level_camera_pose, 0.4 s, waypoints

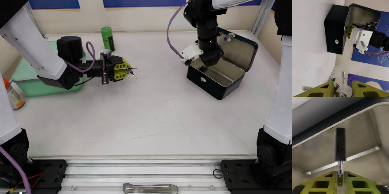R 227 400 527, 31 94 15, -19 -10 98, 4. L -74 376 477, 96 17 21, 14 -98 17, 16. Camera 477, -2 74 67, 100 3 0
R557600382531594515481490598004 L482594369596517521514402517016

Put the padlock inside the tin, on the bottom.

R557604383530594515481491598000 L482594369596517520514402517000
